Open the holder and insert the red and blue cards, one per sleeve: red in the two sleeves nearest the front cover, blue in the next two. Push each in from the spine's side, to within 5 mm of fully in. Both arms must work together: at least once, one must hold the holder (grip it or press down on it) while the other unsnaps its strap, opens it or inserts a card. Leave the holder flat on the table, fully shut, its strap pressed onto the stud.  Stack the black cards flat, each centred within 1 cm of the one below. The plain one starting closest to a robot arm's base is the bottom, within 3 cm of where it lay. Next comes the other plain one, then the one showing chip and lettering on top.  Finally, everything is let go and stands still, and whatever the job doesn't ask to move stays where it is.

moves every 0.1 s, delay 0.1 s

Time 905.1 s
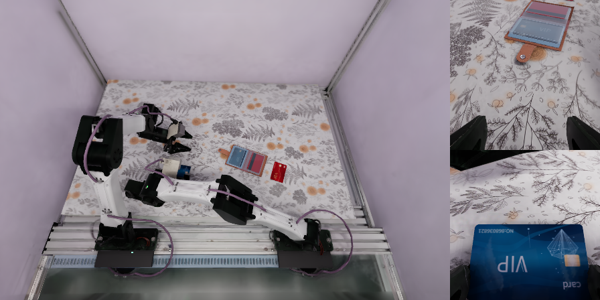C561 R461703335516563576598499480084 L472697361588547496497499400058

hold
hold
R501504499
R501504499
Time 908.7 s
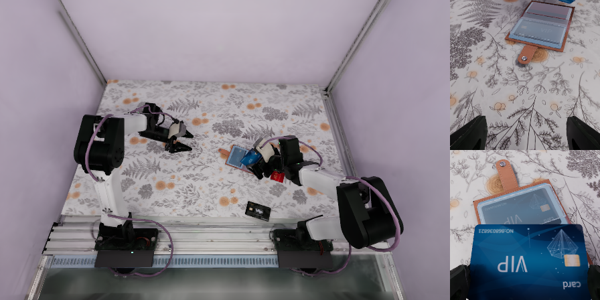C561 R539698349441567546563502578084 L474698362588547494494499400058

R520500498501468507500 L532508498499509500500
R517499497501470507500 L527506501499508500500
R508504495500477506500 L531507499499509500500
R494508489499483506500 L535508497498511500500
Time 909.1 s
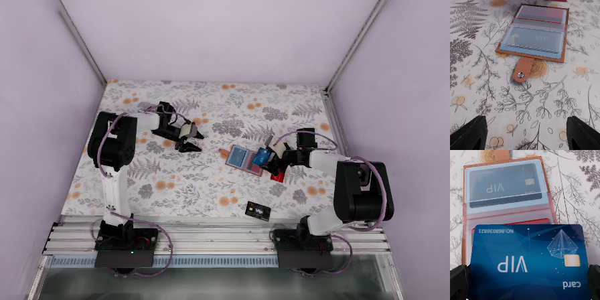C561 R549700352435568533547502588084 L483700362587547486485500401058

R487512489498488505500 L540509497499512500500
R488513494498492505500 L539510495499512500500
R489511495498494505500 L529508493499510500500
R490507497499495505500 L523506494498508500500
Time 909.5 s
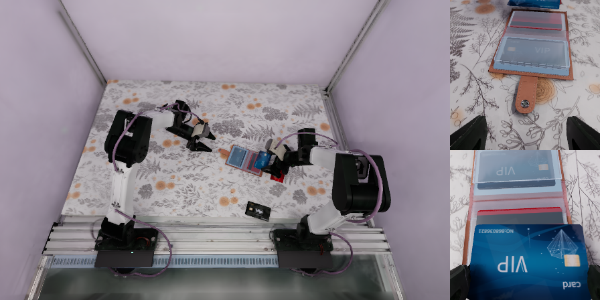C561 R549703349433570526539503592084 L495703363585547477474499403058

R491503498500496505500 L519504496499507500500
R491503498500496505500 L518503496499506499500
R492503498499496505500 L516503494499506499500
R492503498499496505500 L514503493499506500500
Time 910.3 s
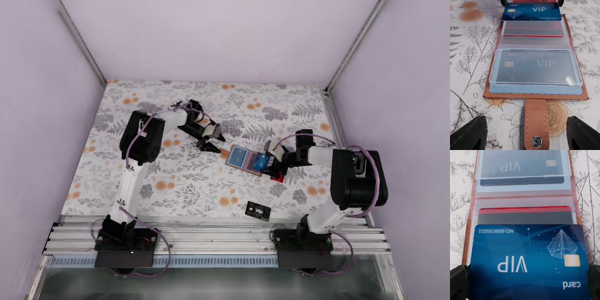C561 R548705349432569524536504593084 L503706363583547469465499406058

R496506499500499503500 L502500495
R496504499500499503500 L502500495
R497502499 L502500495
R497499499 L502500495
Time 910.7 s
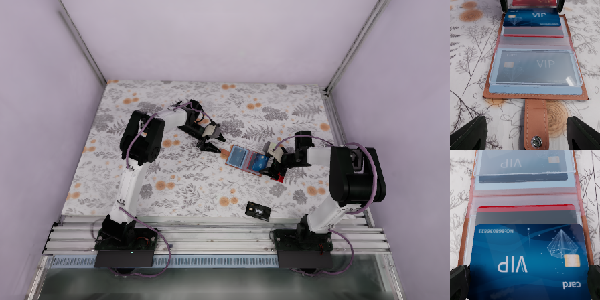C561 R548707349431569523536504593084 L503706363583547469465499406058

R497498499 L502500496
R497498498 L501501497
R497499498 L500501498
R497499498
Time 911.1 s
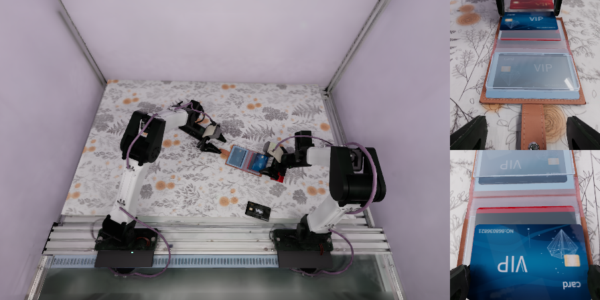C561 R547707349430568523536504593084 L504705362583546468464499407058

R498499499
hold
hold
hold
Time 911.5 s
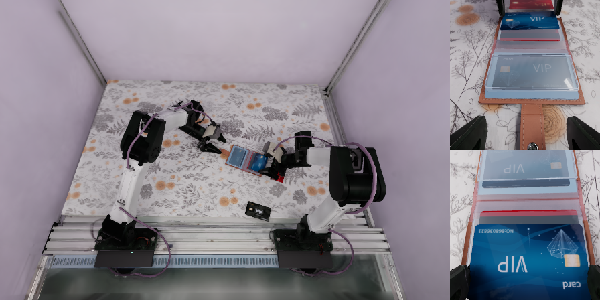C561 R547707349429567523535505594084 L504705362583546467464499407058

hold
R501500500500500500514
R500500500500500500509
R500501500500500500507
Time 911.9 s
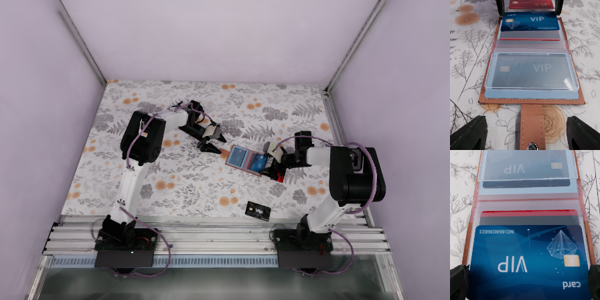C561 R547707349429567523535505594089 L504705362583546467464499407058

hold
hold
hold
R504499499501500499500
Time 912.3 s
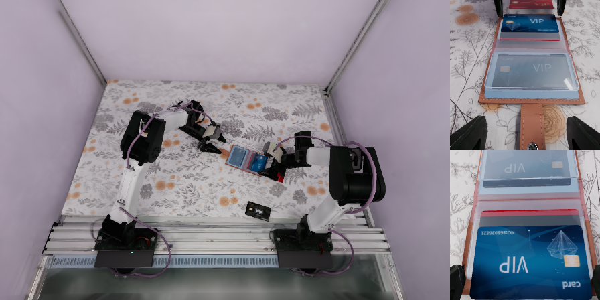C561 R547707349429567523535505594092 L504705362583546467464499407058

R506499498
R508500497502500499500
R507502497
R506503497
R505503500
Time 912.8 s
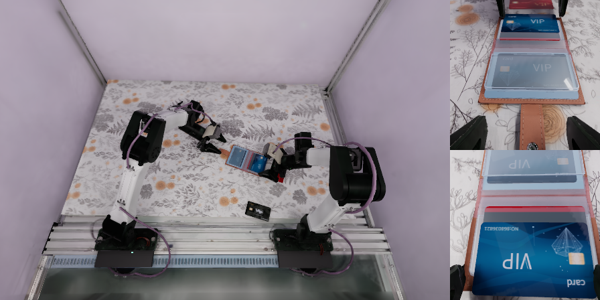C561 R547708348429567522533505594092 L504705362583546467464498407058

R505504502
R505504502
R505503502
R505503501
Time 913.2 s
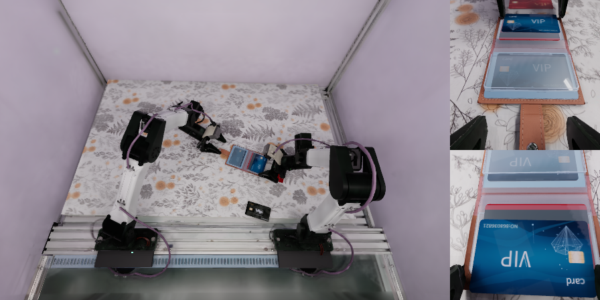C561 R547708348429566523533504594092 L504705362583546467464498407058

R505503501
R505503501
R505503500
R504502500
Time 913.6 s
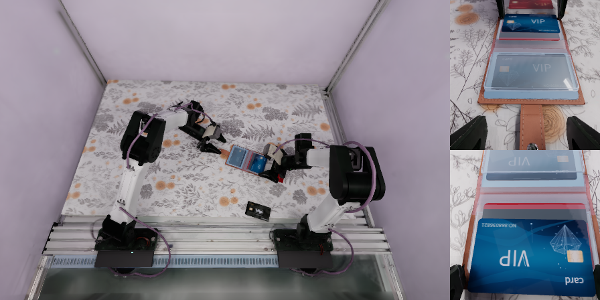C561 R547709348429566523533503594092 L504705362583546467464498407058

R503501500
R503501500
R503501500
R502501500
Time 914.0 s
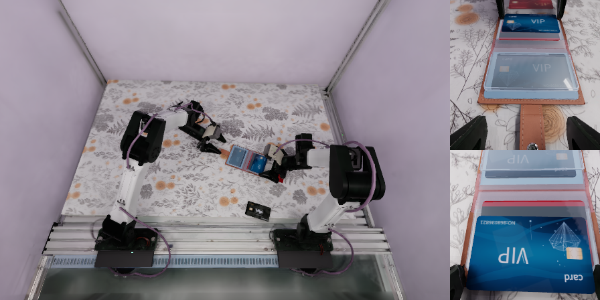C561 R548709348429566523534503594092 L504705362583546467464498407058

hold
hold
R501501500499501499495
R501501500499501499495
R501501500499500499492
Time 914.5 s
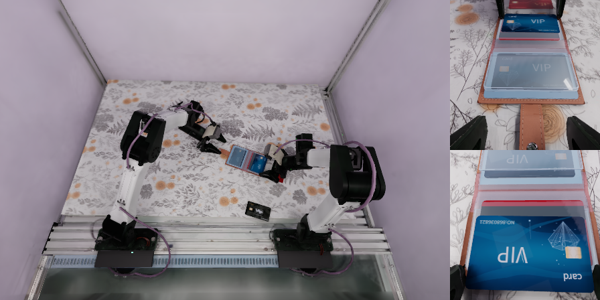C561 R548709348429566524534503594090 L504705362583546467464498407058

R501501499499500499492
R500501499499500499492
R500501499499500499492
R500501499499500499495
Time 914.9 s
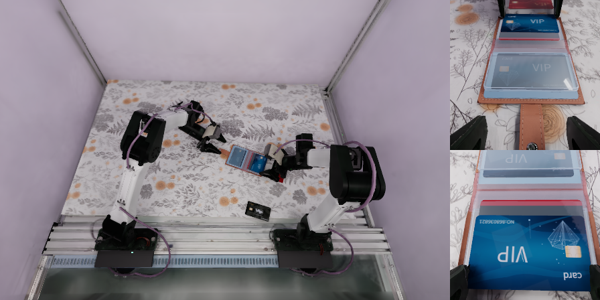C561 R548709348429566524534503594084 L504705362583546467464498407058

R500501499499500499495
R500495499499500499506
R500489499
R501484500
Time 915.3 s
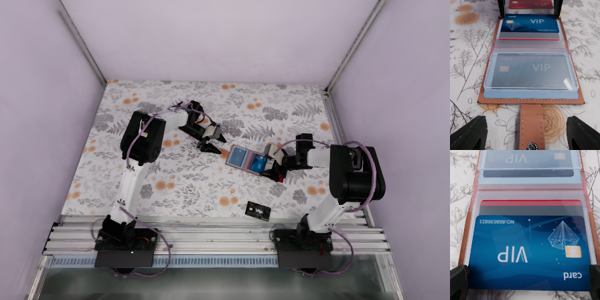C561 R548709348429566524534503594084 L504705362583546467464498407058

R500479501
R499481504
R498483507503500501500
R492484510502499496500
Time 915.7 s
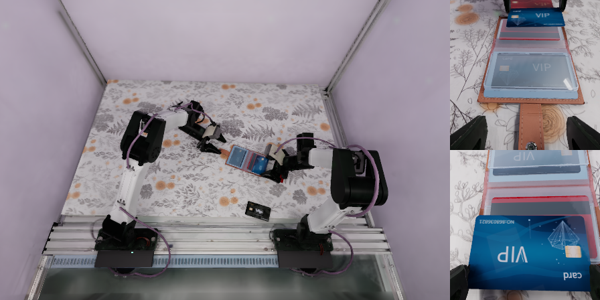C561 R549707346431569521535507594084 L504705362583546467464498407058

R487484513500499492500
R483482516500498488500
R482482516500498488500
R486485512499500490500
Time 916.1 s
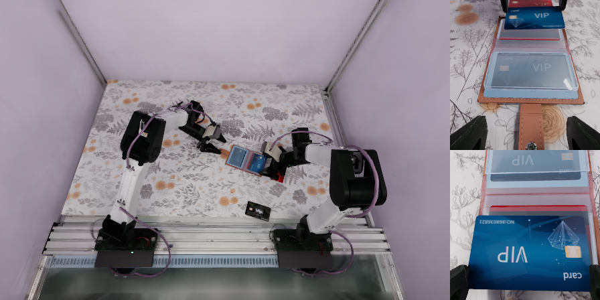C561 R546705348437575517533506594084 L504705362583546467464498407058

R492488508499501493500
R493489508499501494500
R491489508500501495500
R488488510500500494500
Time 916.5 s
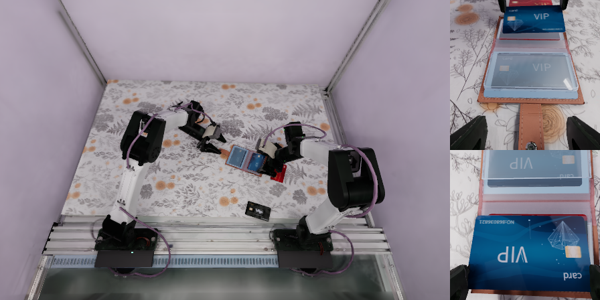C561 R544704349444582514534507594084 L504705362583546467464498407058

R486488510500499494500
R489490509500500495500
R492493508
R494496505
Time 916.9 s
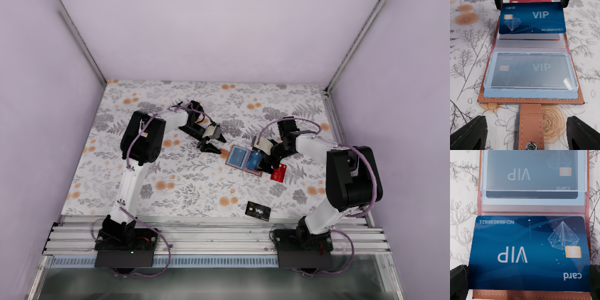C561 R542702350450586513534506594084 L504705362583546467464498407058

R494496505
R493494507
R492493507502499502500
R493494507502499502500
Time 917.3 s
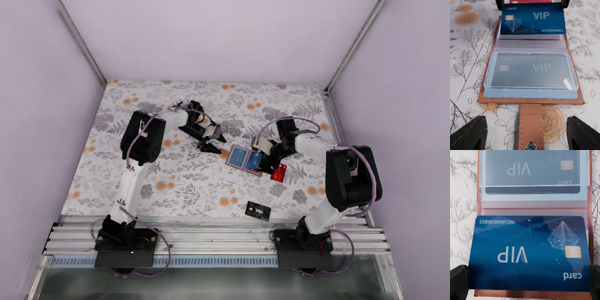C561 R542703350452587512535507593084 L504705362583546467464498407058

R495495505502499502500
R497498502
R498499501
R498499501
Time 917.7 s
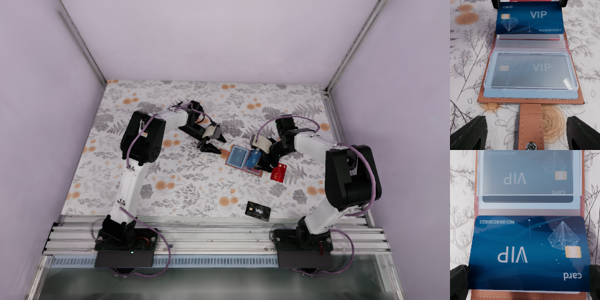C561 R541702351451586513535506594084 L504705362583546467464498407058

R498499501
R498499501
R498499501
R498499501
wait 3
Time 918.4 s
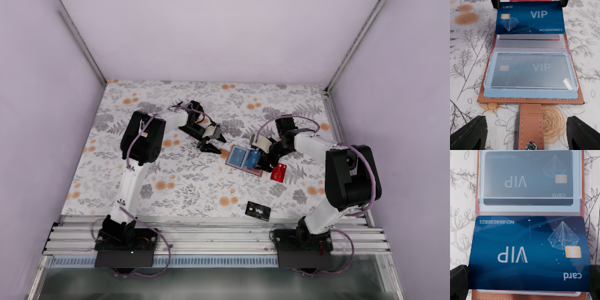C561 R540701352450586513534506594084 L504705362583546467464498407058

hold
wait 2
R498502498501505499500 L508503496500501501500
R495504497502510499500 L515506493501501502500
R496504496501509499500 L514506493
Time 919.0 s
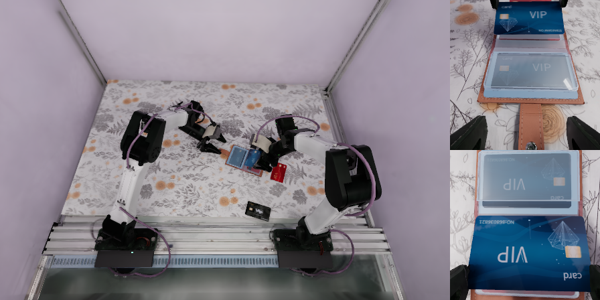C561 R539701352450585514535505594084 L504706362583546467464498407058

R499504495502512498500 L517508492501500503500
R502501500504513497500 L516506496502500503500
R502501500504514496500 L515505500503499503500
R503500501504511496500 L512502502504499502500
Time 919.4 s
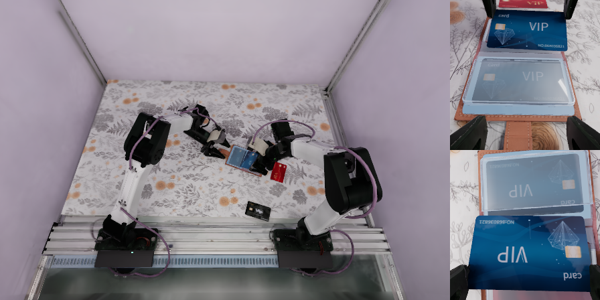C561 R537703350451585517542506591084 L508708358581547464462495408058

R505500503503509497500 L508502503504499502500
R507501503503507497500 L504501504503499502500
R507501502502505497500 L503502505503499501500
R506502501502504497500 L503505504503499501500
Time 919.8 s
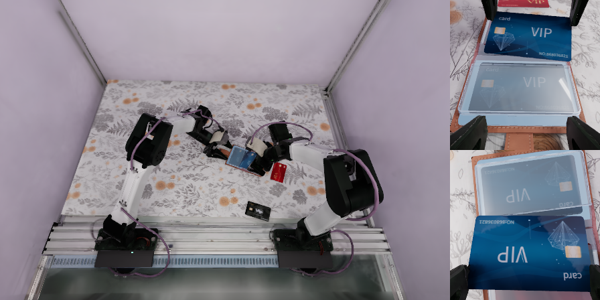C561 R536704350452585521547505588084 L510709357581548465462495408058

R506502500502503497500 L503505504503499501500
R506502500502503497500 L503508503503499501500
R506502499502503497500 L504511503
R507502498501503497500 L504511502
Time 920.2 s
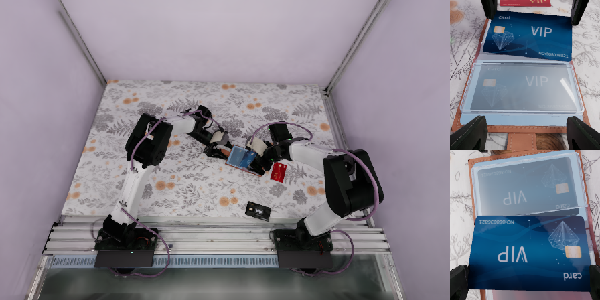C561 R536704351452585522548504588084 L510709358581547466463496407058

R507502498501503496500 L504509502
R507502498501502496500 L503507502
R506501499501502497500 L503506502
R504499500 L503506502
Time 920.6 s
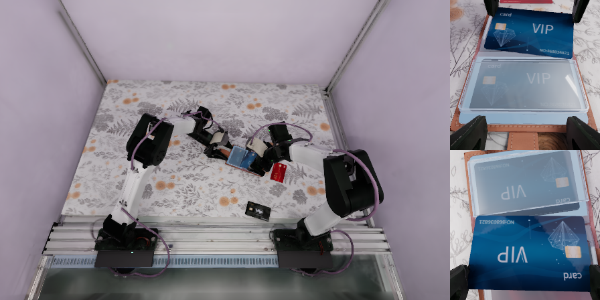C561 R537705350454586522549503587084 L511711358581547466463497407058

R502498501 L503506502
L502505501
L501505501
L501505500
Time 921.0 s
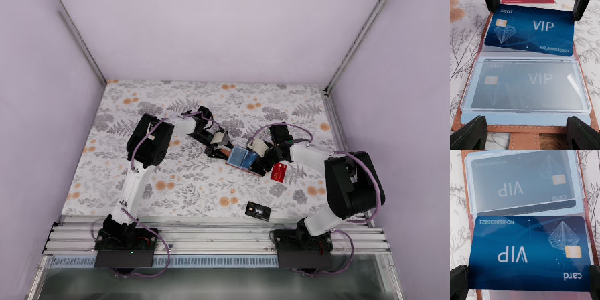C561 R538704350455586524550502587084 L511711358581548467463498407058

L500505500
L500505500
L500505500
L500505500
L500504500
L500504500
L500504500
L500504500
L499504500
L499504500
R499502500 L500504500
R499504501 L500504499
R499505501 L500504499
R499507502501500501500 L500504499
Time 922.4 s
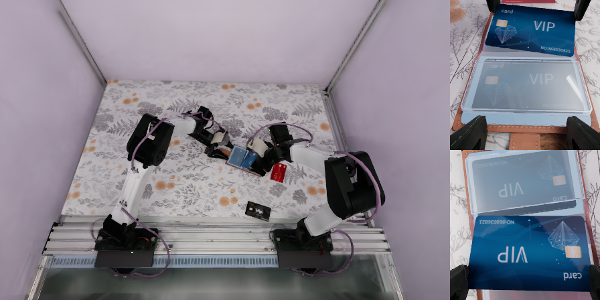C561 R538704350455586524550501587084 L512711358581548467463498407058

R499507501 L499504499
R500507500 L499503499
R500507499 L499503499
R500506499 L499503499
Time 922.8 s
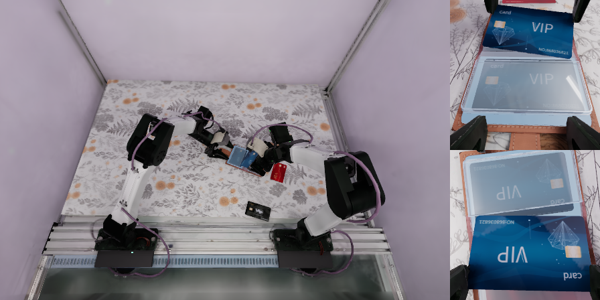C561 R537704351455585526550500587084 L512711358581548467463499407058

R500506499 L499503499
R500507498 L499503499
R500506498 L499503499
R500504498 L499503499
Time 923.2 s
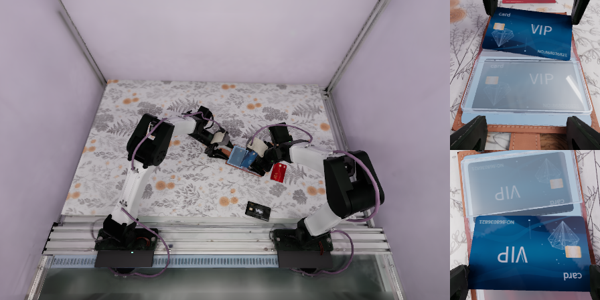C561 R537705351455585526550500587084 L512711358581548467463499407058

R501503498 L499503499
R501503498 L499503499
R501502498 L499503499
R501502498 L499503499
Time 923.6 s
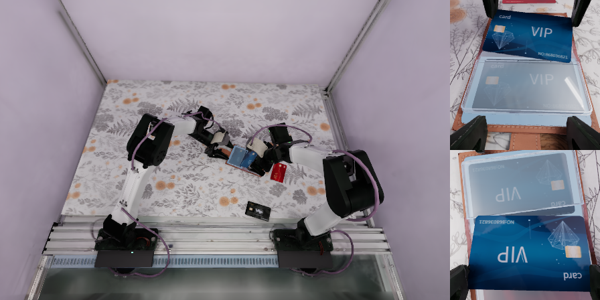C561 R537705351454585526549500587084 L512711358581548467463499407058

R502502498 L499503499
R502502498 L499503499
R501502498 L499503499
R501502498 L499503499
R501502498 L499503499
R501502498 L499503499
R502501498 L499503499
R503501497 L499503499
R505501497 L499503499
R505501496 L499503499
R504501496 L499503499
R504501497 L499503499
R504500497 L499503499
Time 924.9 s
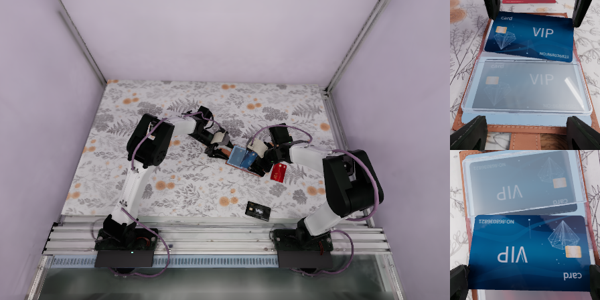C561 R537706351454585525550502587084 L512711358581548467463499407058

R504500498 L499503499
R504500498 L499503499
R503500498 L499503499
R503500498 L499503499
R503499499 L499503499
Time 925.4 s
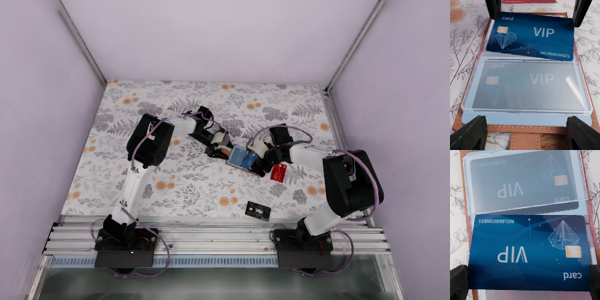C561 R538706350454585524549502587084 L512711358581548467463499407058

R501497502 L499503499
R501497502 L499503499
R501497502 L499503499
R500497503 L499503499
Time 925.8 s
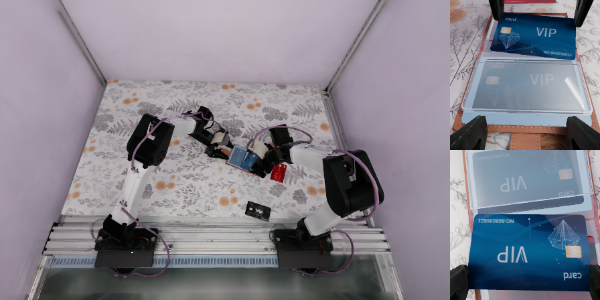C561 R538706349454586523549503587084 L512711358581548467463499407058

R500497503 L499503499
R499497504 L499503499
R498497504 L499503499
R498497504 L499503499
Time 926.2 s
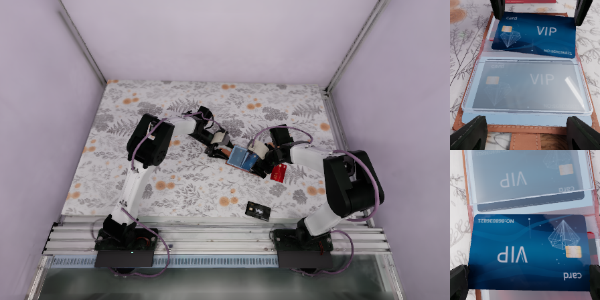C561 R538707349455586523549502587084 L512711358581548467463499407058

R498497504 L499503499
R498493505 L499503499
R499490507 L499503499
R498490507 L499503499
R496490508 L499503499
R496491508 L499503499
R496492508 L499503499
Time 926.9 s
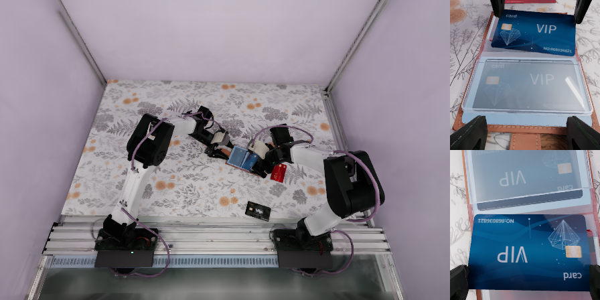C561 R539706349456587523549502587084 L512711358581548467463499407058

R496494507 L499503499
R496496507 L499503499
R496498507 L499503499
R496499507 L499503499
R496499507 L499503499
R496499507 L499503499
R496499507 L499503499
R496499507 L499503499
R496499506 L499503499
R496500505 L499503499
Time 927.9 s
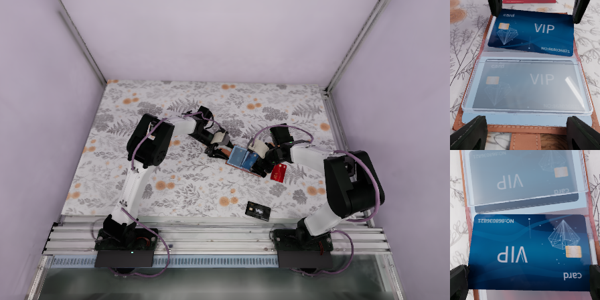C561 R539706350455586524549501587084 L512711358581548467463499407058

R497500503 L499503499
R497499502 L499503499
R498498502 L499503499
R498498501 L499503499
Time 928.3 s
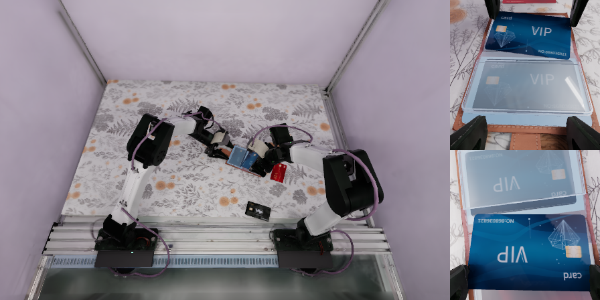C561 R538706351455586525549501587084 L512711358581548467463499407058

R498499500 L499503499
L499503499
L499503499
L499503499
L499503499
R500501500 L499503499
L499503499
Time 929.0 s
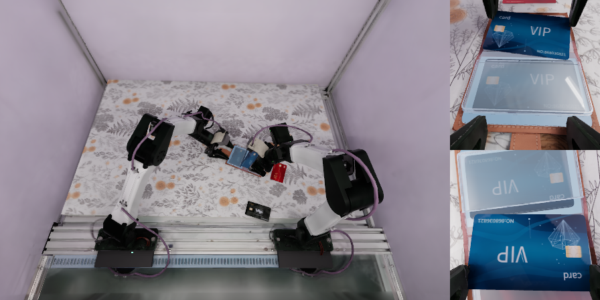C561 R538706351455586525549501587084 L512711358581548467463499407058

R500502500 L499503499
R498501500499500498500 L499503499
R496500500498500496500 L499503499
R495500500497500494500 L499503499
